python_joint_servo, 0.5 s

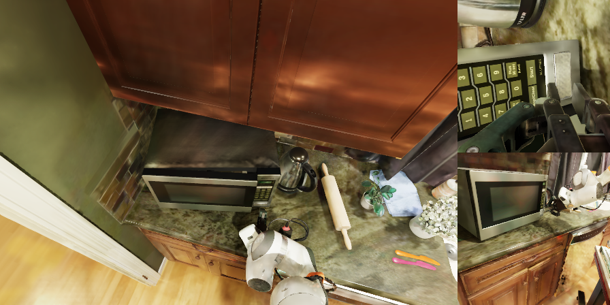R joints -38 -10 22 -146 -145 162 68, 522 -169 94, 73 -46 -50, -42 27 -87, 20. Camera 221 110 1054, 55 -22 -81, -37 -93 1
arm.servo_j([-0.670, -0.182, 0.379, -2.546, -2.529, 2.823, 1.190])
arm.gripper.move(0.020)

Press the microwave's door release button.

arm.servo_j([-0.668, -0.306, 0.375, -2.631, -2.497, 2.854, 1.193])
arm.gripper.move(0.087)
